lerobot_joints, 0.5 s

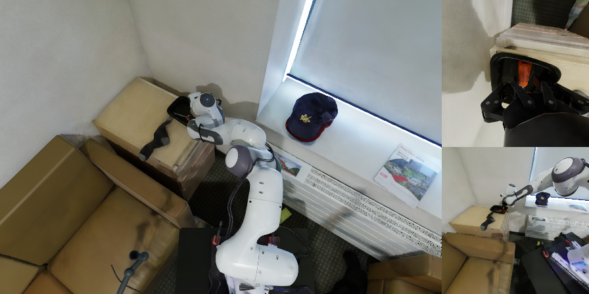R joints -10 74 39 -70 -44 153 -35, 778 275 33, 30 29 -91, -89 42 -16, 50. Camera -82 108 1365, 46 1 -89, 1 -100 0
{"j1.pos": -9.8, "j2.pos": 73.9, "j3.pos": 38.6, "j4.pos": -70.2, "j5.pos": -43.5, "j6.pos": 152.7, "j7.pos": -34.5, "grip.pos": 56}

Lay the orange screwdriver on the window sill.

{"j1.pos": -7.9, "j2.pos": 75.8, "j3.pos": 37.6, "j4.pos": -66.7, "j5.pos": -43.2, "j6.pos": 152.0, "j7.pos": -35.4, "grip.pos": 57}
